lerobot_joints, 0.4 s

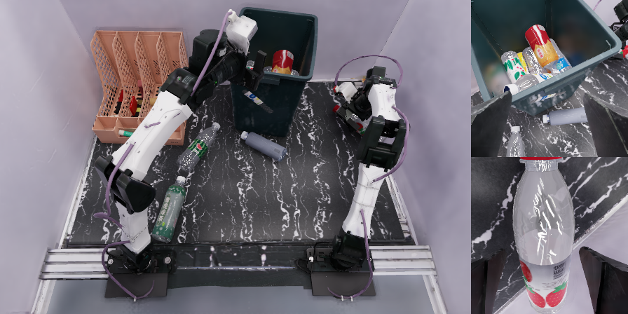R joints -16 144 131 -60 -8 -61, 522 -463 47, 32 5 -95, 70 -69 20, 88. L joints -37 110 126 -33 2 2, 433 -21 404, 76 -59 -26, -62 -79 -2, 88. Camera -178 13 947, 51 0 -86, 0 -100 0
{"right_j1.pos": -15.8, "right_j2.pos": 144.5, "right_j3.pos": 130.8, "right_j4.pos": -59.7, "right_j5.pos": -8.5, "right_j6.pos": -61.1, "right_grip.pos": 100, "left_j1.pos": -37.2, "left_j2.pos": 109.6, "left_j3.pos": 126.1, "left_j4.pos": -32.9, "left_j5.pos": 1.6, "left_j6.pos": 1.7, "left_grip.pos": 100}

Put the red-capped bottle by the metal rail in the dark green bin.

{"right_j1.pos": -15.7, "right_j2.pos": 146.7, "right_j3.pos": 131.1, "right_j4.pos": -58.0, "right_j5.pos": -8.0, "right_j6.pos": -60.8, "right_grip.pos": 100, "left_j1.pos": -33.4, "left_j2.pos": 90.3, "left_j3.pos": 100.4, "left_j4.pos": -51.2, "left_j5.pos": 0.7, "left_j6.pos": -1.8, "left_grip.pos": 100}
